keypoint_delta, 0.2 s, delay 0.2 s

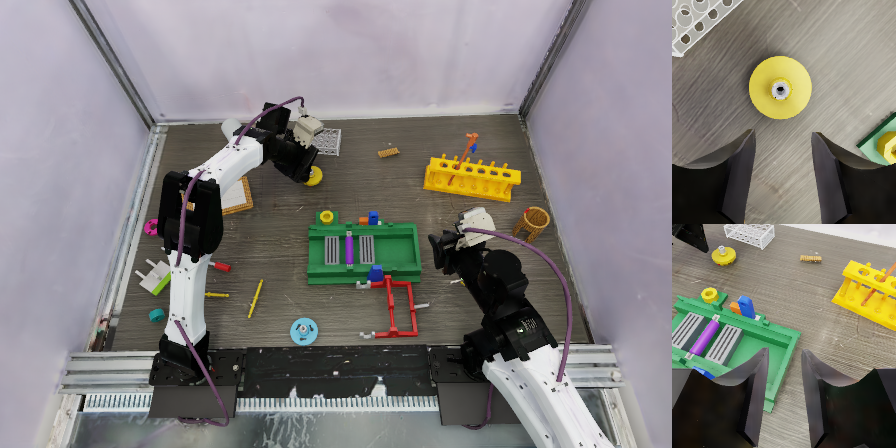R 191 749 397, -35 18 92, 94 -1 35, 28. L -124 877 667, 43 80 41, 71 -2 -70, 48. Camera 950, -3 87 50, 100 3 0

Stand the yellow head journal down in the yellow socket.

R500500500496500498504500502 L498485504506494507497492512
